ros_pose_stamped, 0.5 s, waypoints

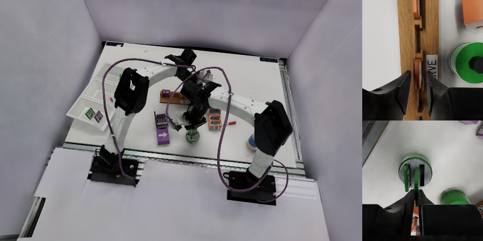R 191 -26 98, -25 27 -93, 77 64 -2, 5. L 409 -25 73, 1 -66 -75, -100 1 -3, 25. Camera -198 5 891, 47 3 -88, 11 -99 2
right_pose: {position: {x: 0.1908, y: -0.0261, z: 0.0978}, orientation: {x: -0.416, y: -0.889, z: -0.071, w: 0.176}}
right_gripper: {position: 0.0054}
left_pose: {position: {x: 0.4089, y: -0.0245, z: 0.0727}, orientation: {x: 0.655, y: -0.669, z: 0.256, w: 0.241}}
left_gripper: {position: 0.0251}

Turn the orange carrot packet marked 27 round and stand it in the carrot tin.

right_pose: {position: {x: 0.1936, y: -0.0213, z: 0.0948}, orientation: {x: -0.414, y: -0.890, z: -0.082, w: 0.174}}
right_gripper: {position: 0.0000}
left_pose: {position: {x: 0.4095, y: -0.0243, z: 0.0713}, orientation: {x: 0.659, y: -0.666, z: 0.254, w: 0.241}}
left_gripper: {position: 0.0226}
